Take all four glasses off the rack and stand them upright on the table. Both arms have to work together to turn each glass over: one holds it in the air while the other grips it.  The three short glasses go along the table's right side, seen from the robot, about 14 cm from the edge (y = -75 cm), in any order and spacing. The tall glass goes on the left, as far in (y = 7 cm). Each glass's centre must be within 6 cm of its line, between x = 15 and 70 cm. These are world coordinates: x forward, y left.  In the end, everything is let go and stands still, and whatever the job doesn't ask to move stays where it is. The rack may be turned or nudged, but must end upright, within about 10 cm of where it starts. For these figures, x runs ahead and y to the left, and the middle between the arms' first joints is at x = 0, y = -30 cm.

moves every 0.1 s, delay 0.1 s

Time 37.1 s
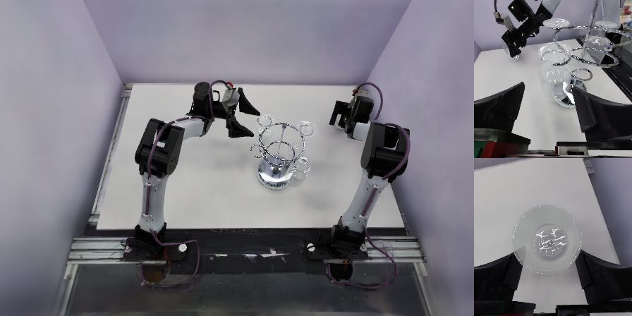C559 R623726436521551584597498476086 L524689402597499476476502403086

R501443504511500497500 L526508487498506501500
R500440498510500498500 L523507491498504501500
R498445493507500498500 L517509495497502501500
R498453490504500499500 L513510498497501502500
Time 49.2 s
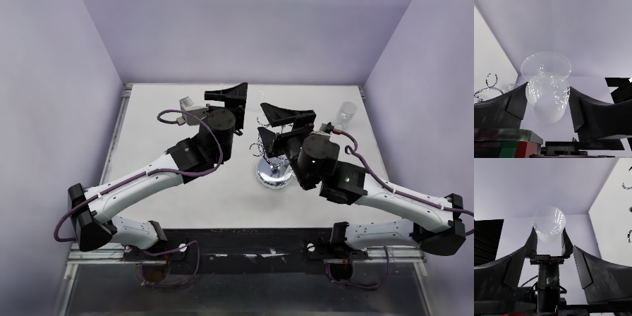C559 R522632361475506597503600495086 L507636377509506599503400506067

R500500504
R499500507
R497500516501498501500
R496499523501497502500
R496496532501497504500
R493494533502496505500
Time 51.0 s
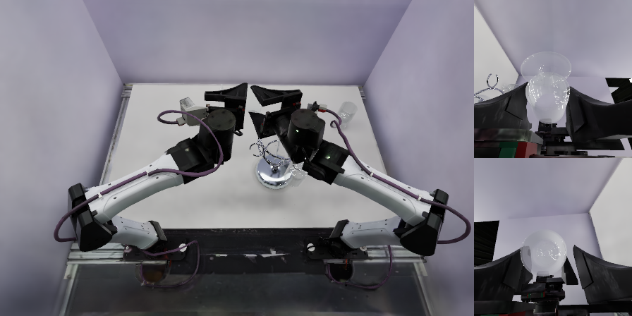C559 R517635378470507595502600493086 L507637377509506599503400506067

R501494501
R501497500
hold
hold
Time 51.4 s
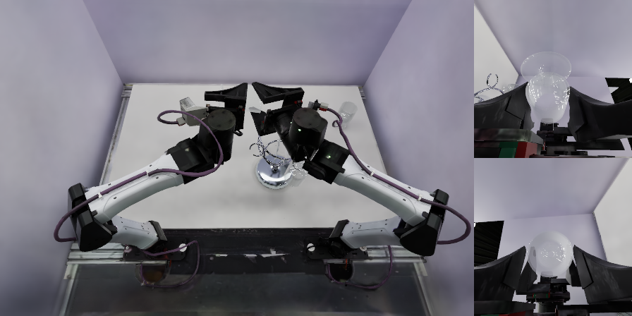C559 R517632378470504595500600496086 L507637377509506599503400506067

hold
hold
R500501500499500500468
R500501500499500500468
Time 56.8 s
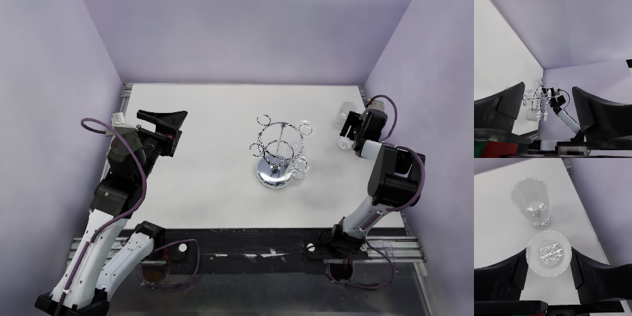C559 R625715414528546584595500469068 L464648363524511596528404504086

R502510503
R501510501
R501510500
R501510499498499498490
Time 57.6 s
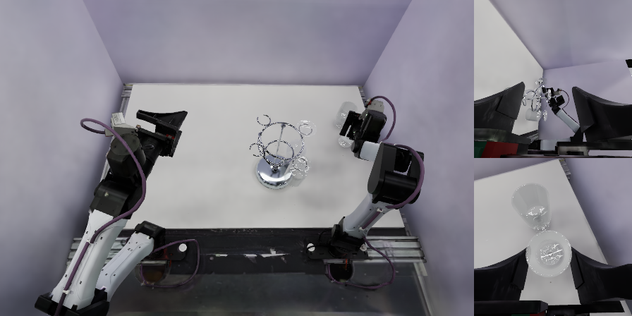C559 R625714415528542586595499469068 L464648363524511596528404504086

R500510497496500500490
R499510496496500501490
R499509495496500501490
R499509495496500501490
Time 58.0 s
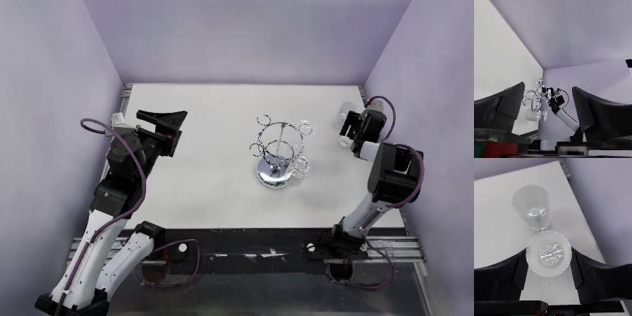C559 R626715416528541587595498470068 L464648363524511596528404504086

R499509495496500501490
R499509496496500501490
R499509496496500501490
R499509496496500501490
R499509496496500501490
R499509496496500501490
R499508496497500501520
R499508496497500501520
R499507496497500501517
R501491503503500499500
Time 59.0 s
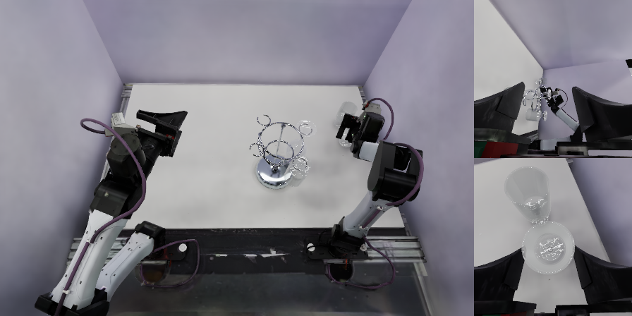C559 R625721413527549583596498470086 L464648363524511596528404504086

R503478509508500498500
R503476510509500498500
R503477510509500498500
R503478510508500498500
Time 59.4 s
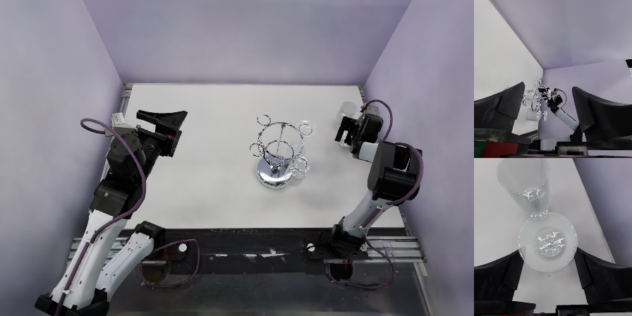C559 R625722412527551582596498471086 L464648363524511596528404504086

R503480508507500498500
R502484506505500499500
R501489504503500499500
R500489500
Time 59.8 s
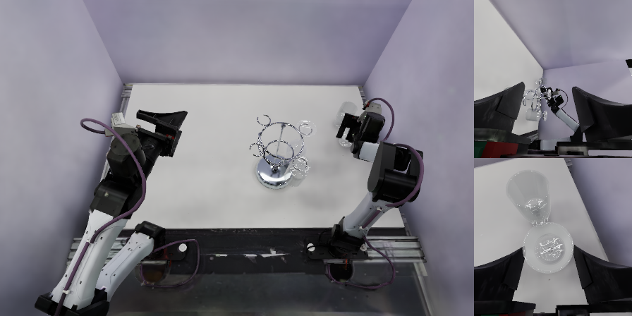C559 R625718414527545585595498470086 L464648363524511596528404504086

R499487497
R497476492
R495469487499500501500
R489465480501495503500
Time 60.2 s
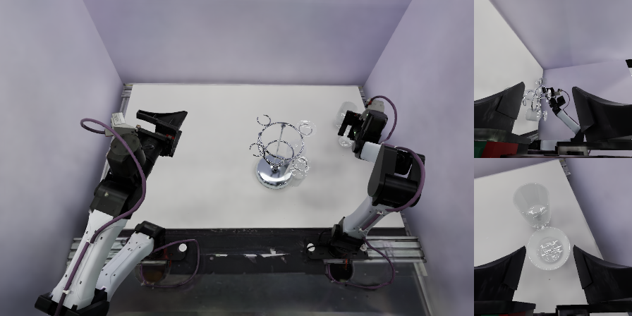C559 R625712413528542587595498470086 L464648363524511596528404504086

R484463476504490505500
R470468471509480507500
R457479465511470509500
R439494461512459508460
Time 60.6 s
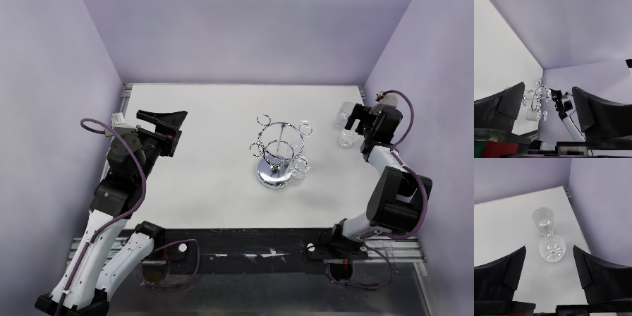C559 R622693408520529594598502479086 L464648363524511596528404504086

R429495463516451506460
R419495462518445503460
R414493459519442501486
R416495455517442499490
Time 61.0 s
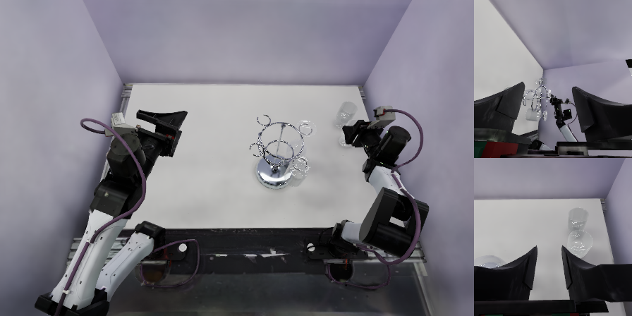C559 R605689396479513597598508520039 L464648363524511596528404504086

R420498451515444498500
R436503455510453498500
R449508459506462499500
R466511471501474500500
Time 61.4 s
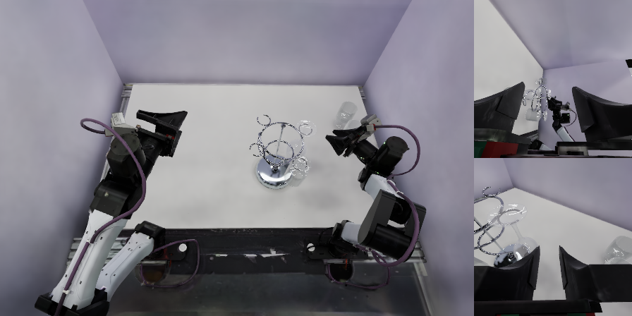C559 R585685385436498577577497564034 L464648363524511596528404504086

R478514480497483501500
R486516488493490503500
R490518493491494504500
R492518495491496504500
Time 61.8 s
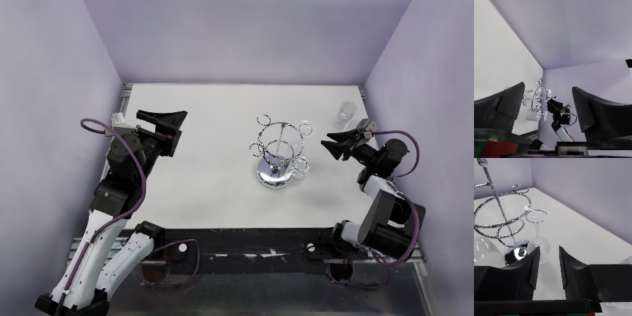C559 R580683380425496566566490575034 L464648363524511596528404504086

R493518497491498504500
R495517497491499504500
R497515498492499504500
R499510499494500503500
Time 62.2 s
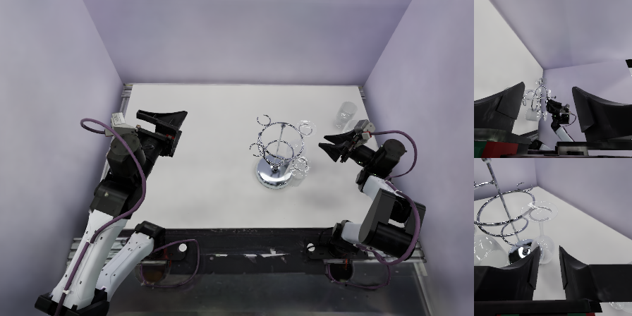C559 R578686379423498564564494577034 L464648363524511596528404504086

R500505500497500502500
hold
hold
hold
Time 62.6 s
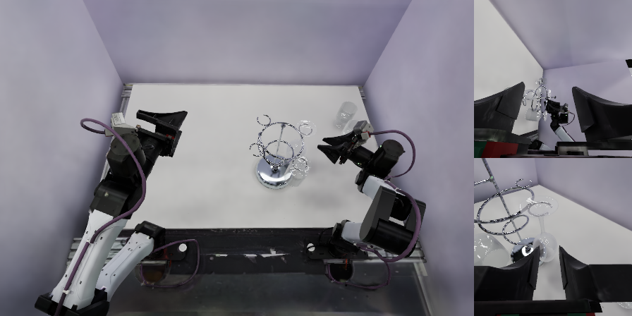C559 R578688379423499564564498577034 L464648363524511596528404504086

R500498501
R500498501
hold
hold
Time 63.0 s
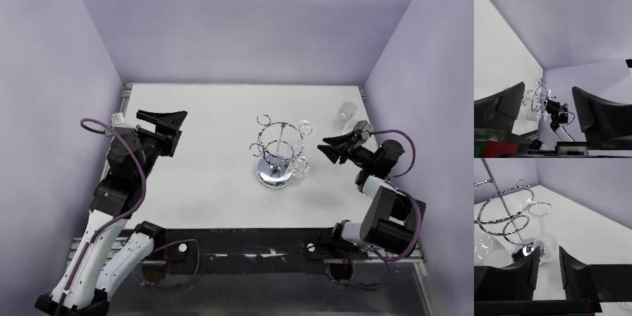C559 R578688379423498564564499577034 L464648363524511596528404504086

hold
hold
hold
hold
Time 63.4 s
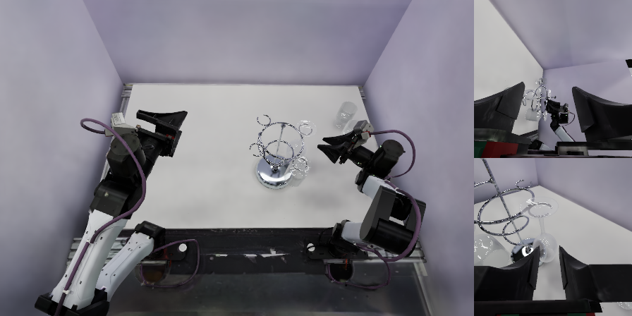C559 R578688379423498564564498577034 L464648363524511596528404504086

R498501501500498500500
R495503502500496500500
R488506505500491499500
R482507507501487499500
R477506510503485498500
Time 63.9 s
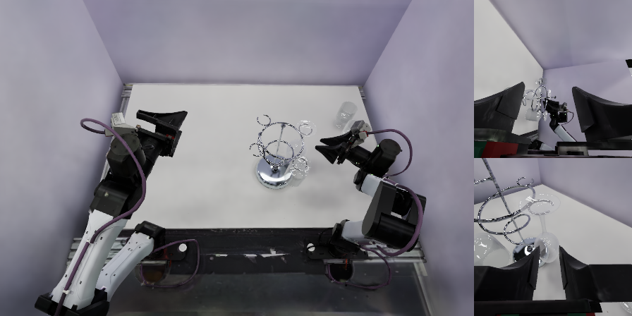C559 R575691379420499560560502580034 L464648363524511596528404504086

R475503514506484497500
R475498515508487497500
R475496515509490497500
R478494514508495497500
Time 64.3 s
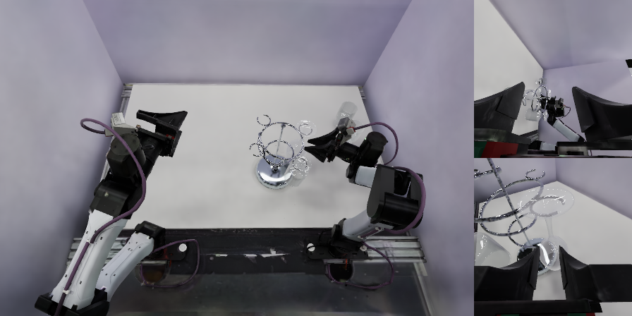C559 R567696382412500547547505588034 L464648363524511596528404504086

R481493515508498498500
R488492516507501498500
R493493516506502498500
R498492513505503499500
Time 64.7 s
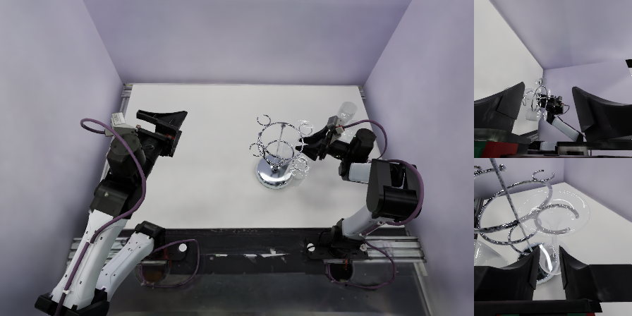C559 R560696383409499542542502591034 L464648363524511596528404504086

R500492511505503499500
R502493510504502499500
R502493509504502499500
R502493508504501499500
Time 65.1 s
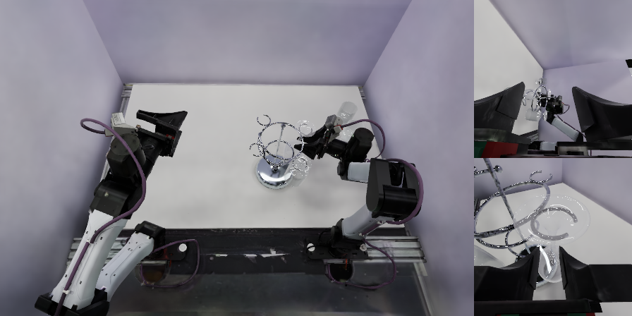C559 R559696385410499543543501590034 L464648363524511596528404504086

R502493508504501499500
R502493507504501499500
R501495504503501499500
R501498502
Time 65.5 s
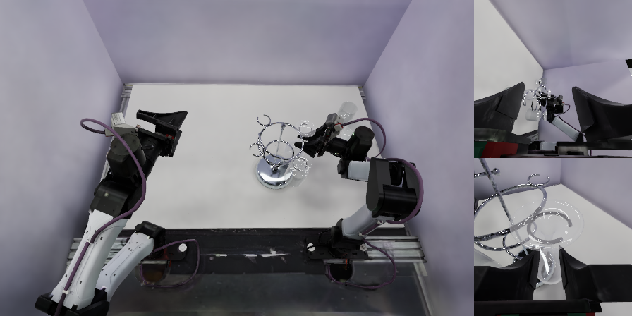C559 R559695386410499544544499590034 L464648363524511596528404504086

hold
hold
hold
R500499500500500500466
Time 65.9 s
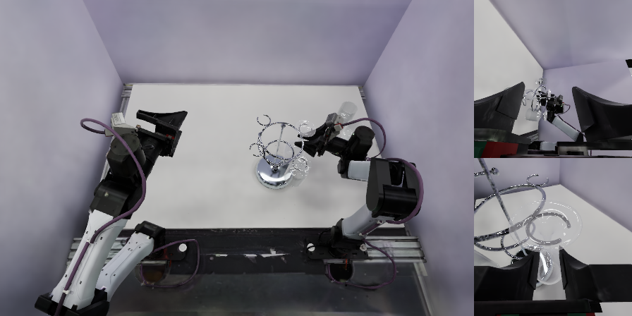C559 R559695387410499544544497590034 L464648363524511596528404504086

R500499500500500500466
R500499499499500500479
R500499499499500500488
R500499499499499500488
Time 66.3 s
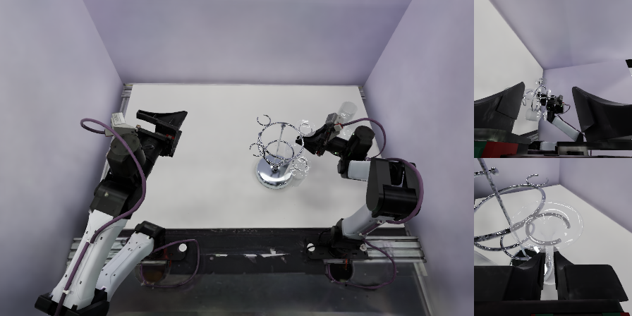C559 R559695387410499544544496590014 L464648363524511596528404504086

R500499499499499500488
hold
hold
hold
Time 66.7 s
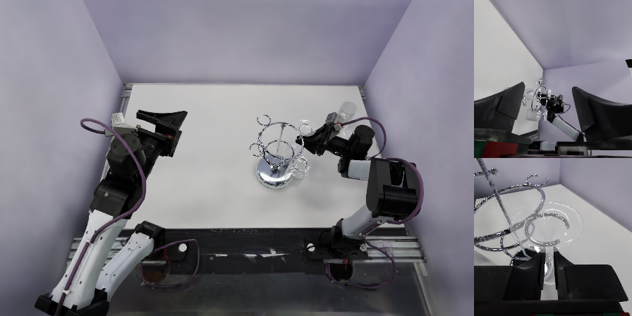C559 R559695387410499544544497590014 L464648363524511596528404504086

hold
hold
R500498499
R501496499
R501493498
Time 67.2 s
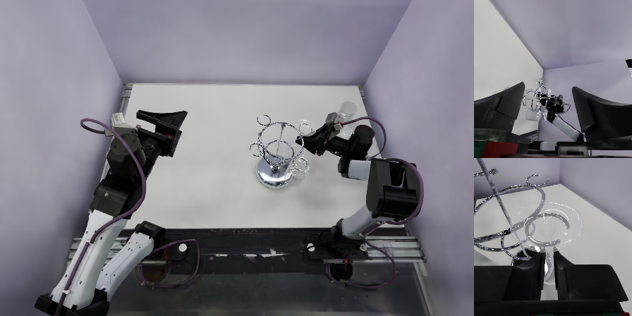C559 R559695387410499544544498590014 L464648363524511596528404504086

R502489498
R502485498
R502483498
R502486499
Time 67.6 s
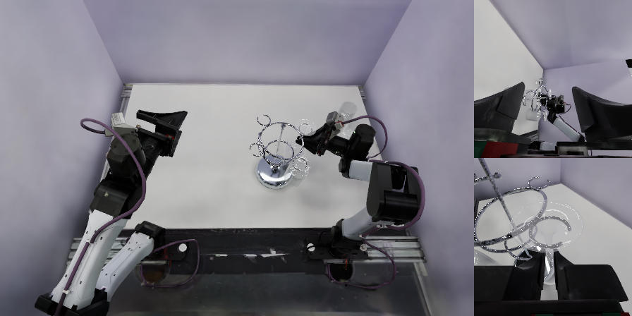C559 R559693386410500544544500590014 L464648363524511596528404504086

R503489500503500500490
R506494503502501500490
R509495505
R513495508502503500490
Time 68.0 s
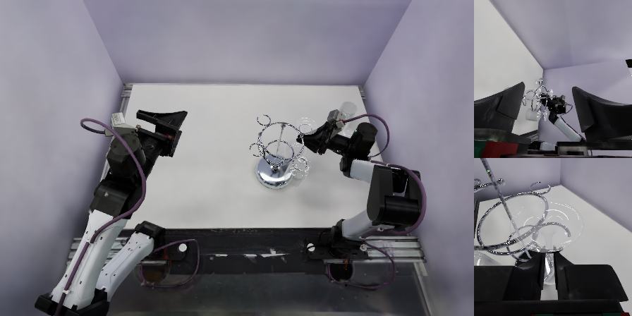C559 R560691386410500544544499590014 L464648363524511596528404504086

R515495510502504500490
R516497511502504500490
R517498511501504500490
R517500512501504500490
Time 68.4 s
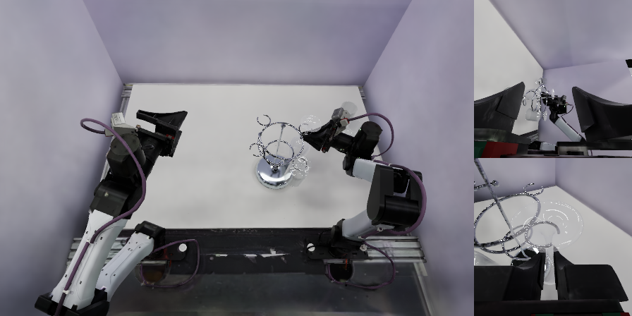C559 R563689388412499548548497588014 L464648363524511596528404504086

R517501512500504500490
R515503511500503500490
R513503510500503500490
R510502508
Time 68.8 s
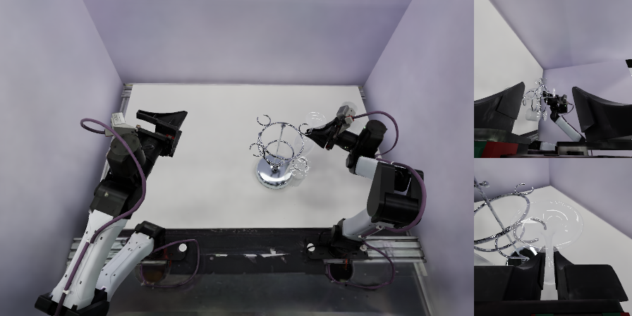C559 R568689391414499552552497586014 L464648363524511596528404504086

R507502506
R506502504
R505502504
R505503503
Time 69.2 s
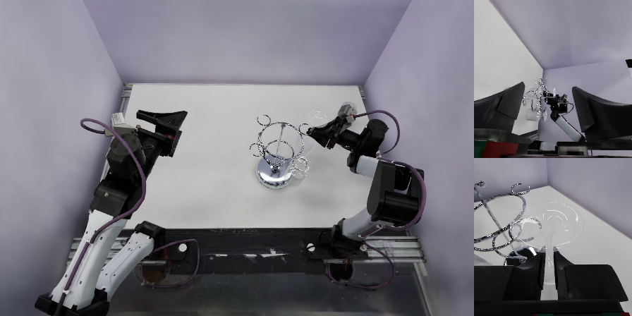C559 R569689392415499553553497585014 L464648363524511596528404504086

R504503503
R504503503
R503502503
R502499502
R501497501
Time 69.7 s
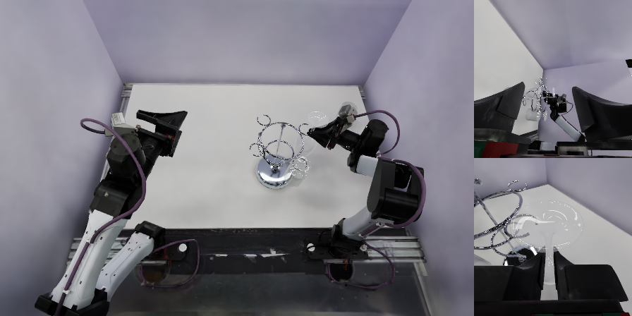C559 R570690392415500553553499585014 L464648363524511596528404504086

R500497500
hold
hold
hold
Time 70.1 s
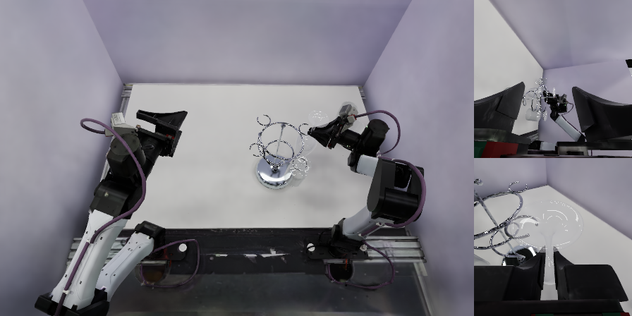C559 R570689392415499553553497585014 L464648363524511596528404504086

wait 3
R503501502499501501490
R505501504499502501490
R512499508500505500490
R518496512501507500490
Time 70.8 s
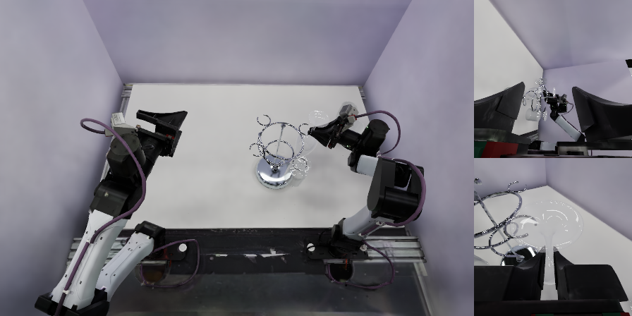C559 R571690393415499553553497585014 L464648363524511596528404504086

R526481514505514498490
R530470516509520496490
R529449508515529495490
R528428500520535493490
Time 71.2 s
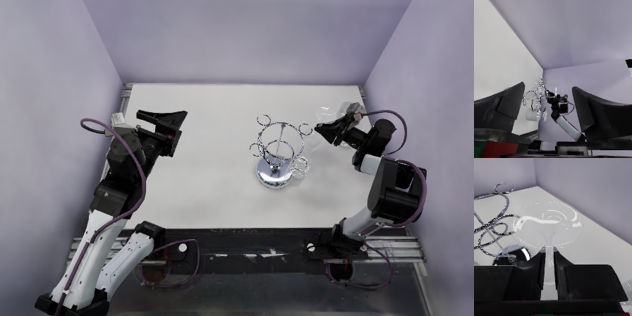C559 R577686396422498562562493578014 L464648363524511596528404504086

R521416486521538496490
R517420475518540501490
R508435467509536514490
R501446463502531524490
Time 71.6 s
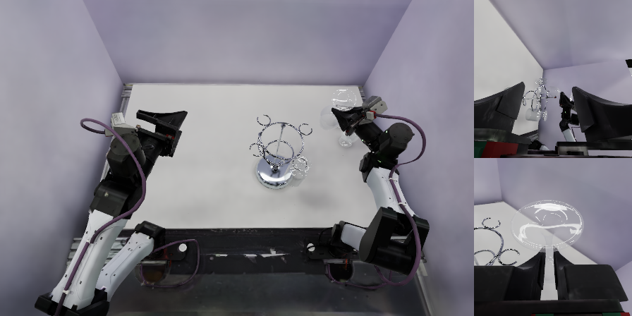C559 R581655390444480581582469549013 L464648363524511596528404504086

R496457462495522537490
R494463462490516546490
R492466465486507553490
R490464467484501557490
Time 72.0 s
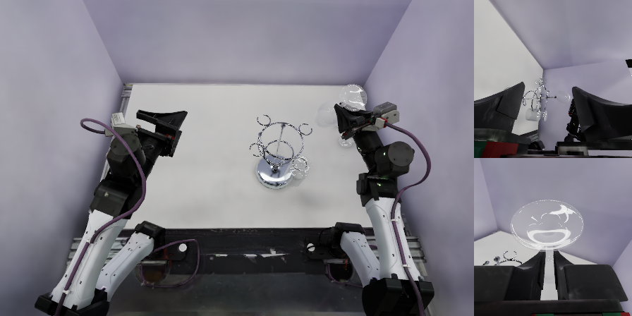C559 R574636375464464586593492535013 L464648363524511596528404504086

R490467473482497558490
R489472479479493559490
R486478488476491558490
R484480494475490557490 L500499500
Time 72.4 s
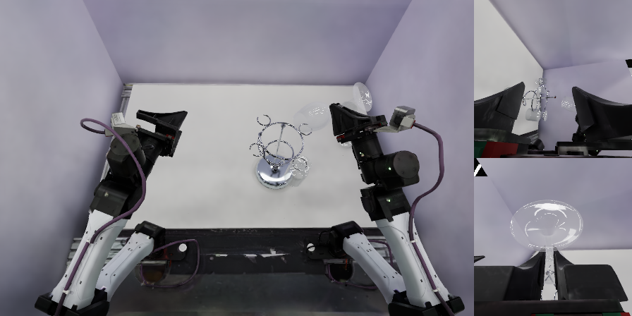C559 R566624364475460588580542542013 L464648363524511596528404504086

R475487505472491555490 L507493498501502498500
R467493514469492553490 L514487496502504496500
R456503522468496549490 L529478491503508492500
R450510526468501546490 L543473487503511489500
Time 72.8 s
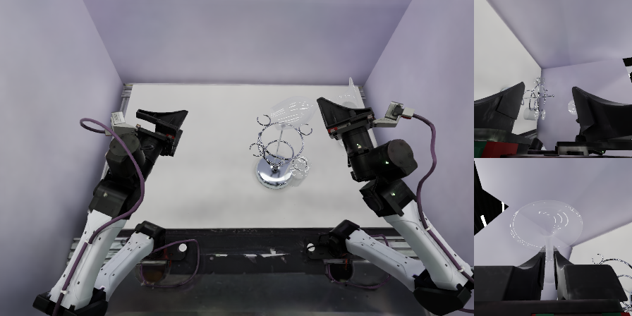C559 R554619364478473594542584535013 L466646362527509596526403501086

R445522528471508538490 L555471483501512485500
R443530528475513531490 L559470482500510482500
R451535524481517522490 L556478488497501482500
R463530518487518517490 L551486495495493483500
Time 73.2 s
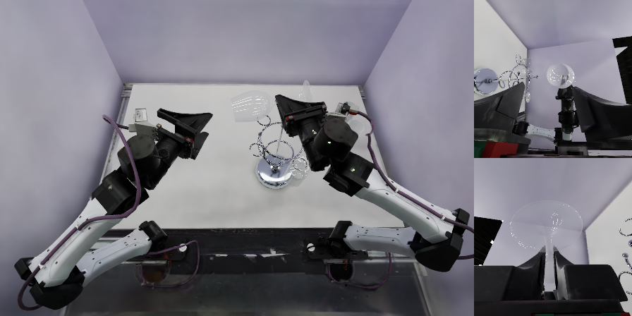C559 R530630374483498598517598505013 L486639354547505588515401498086

R481516511493517514490 L536497508495480486500
R492504507498514512490 L523503517496470489500
R502493502501511511490 L504504523498466492500
R506487499502507509490 L492502524500466494500
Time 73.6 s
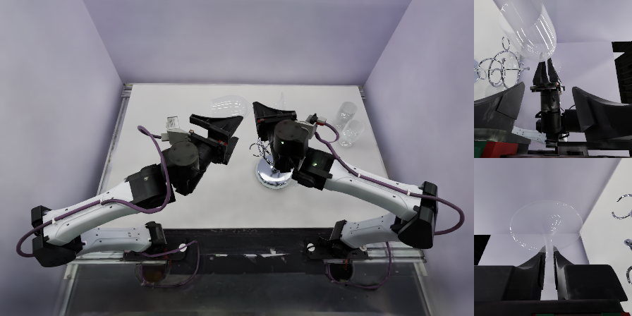C559 R520641378495508600512599493013 L503641353539508592508400505086

R506486498502505508490 L482496519502473494500
R504486497502503507490 L483494512502481494500
R503488497502502506490 L488496505501489496500
R502489497502502505490 L494499501500494498500
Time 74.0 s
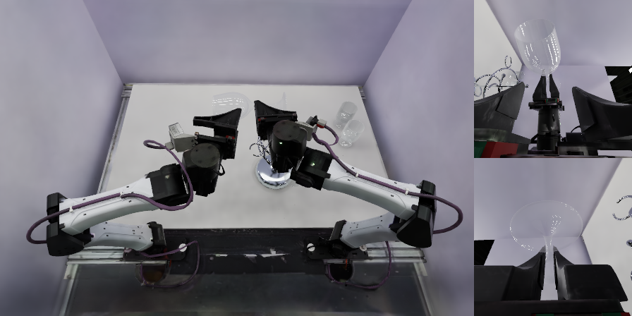C559 R521640379498507600508599493013 L502641358517505598502400505086

R502491497502502505490 L498501500500497500500
R502492498501501504490 L501503499
R502496499 L502504499
R501498500 L502504499
